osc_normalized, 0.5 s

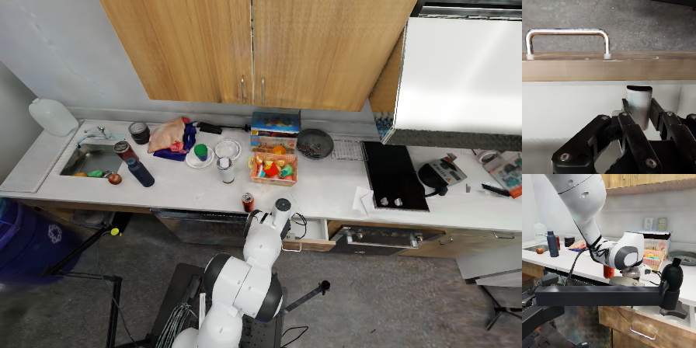R 576 -51 126, -4 0 -100, -30 96 1, 28. Camera 188 -96 1340, 49 18 -85, 36 -93 1

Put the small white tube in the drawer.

[-0.001, -0.003, -0.227, 0.004, -0.002, 0.001, 1.00]
